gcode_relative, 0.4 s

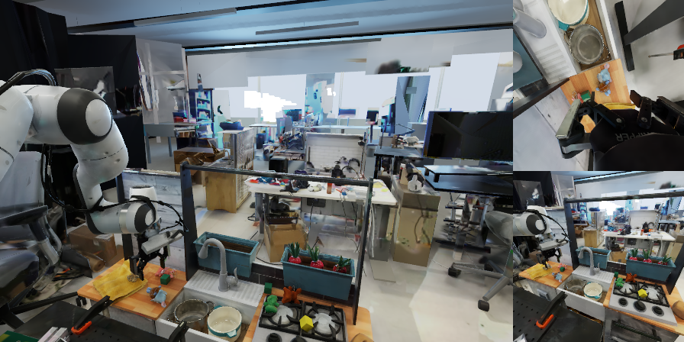R 556 178 230, 0 -1 -100, -96 27 0, 82. Camera -38 -477 840, 90 36 -26, 37 -93 0

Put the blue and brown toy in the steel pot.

G91 G1 X7.6 Y0.2 Z-30.6 A0.3 B0.1 C-0.4 S83.3
